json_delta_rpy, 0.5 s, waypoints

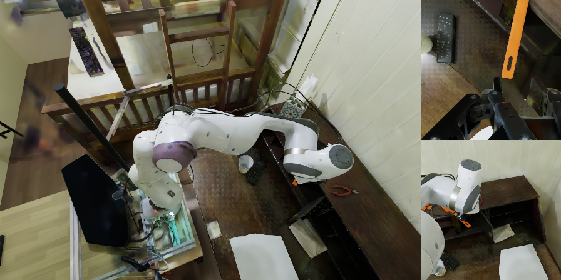R 600 -181 355, 18 15 -97, 66 -75 0, 40. Camera 116 -336 1182, 18 49 -85, 94 -35 0

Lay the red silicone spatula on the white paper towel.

{"arm": {"position": {"x": 115.7, "y": 71.0, "z": -23.0}, "rotation": {"roll": 4.7, "pitch": -4.6, "yaw": -11.5}, "grip": 0.46}}
